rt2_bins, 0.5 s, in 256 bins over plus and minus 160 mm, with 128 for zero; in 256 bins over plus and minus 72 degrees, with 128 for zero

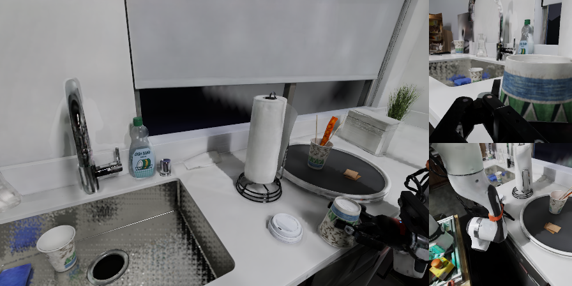R 411 79 75, 61 78 13, 79 -61 -3, 72. Camera 143 553 461, 83 -36 -42, -37 -93 5

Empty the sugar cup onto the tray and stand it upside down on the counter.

0 128 128 129 128 128 128 46
